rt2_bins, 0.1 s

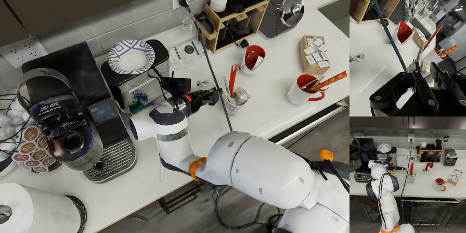R 680 10 163, 16 -95 -27, -70 -31 64, 26. Camera 334 342 902, 39 -19 -90, -43 -90 0

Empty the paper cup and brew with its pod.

0 128 126 128 128 128 128 180
